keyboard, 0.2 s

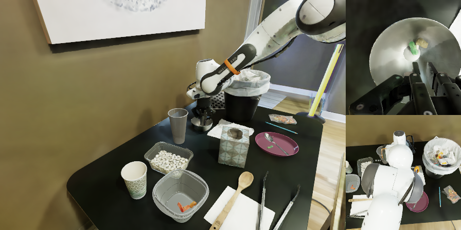R 152 504 848, 2 100 3, 91 -1 -41, 17. Camera 562, -2 47 88, 100 4 0

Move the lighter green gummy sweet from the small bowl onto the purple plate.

> r1 k1 q4
